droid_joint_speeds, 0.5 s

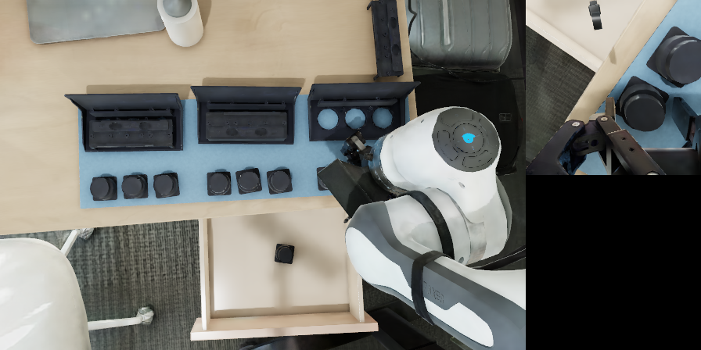R joints -15 35 10 -126 -9 159 70, 529 -15 24, -3 6 -100, 91 41 0, 57. Camera 525 199 793, 6 -6 -100, -24 -97 4

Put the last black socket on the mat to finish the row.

[-0.05, -0.20, 0.07, -0.10, 0.04, -0.11, -0.02, 0.35]
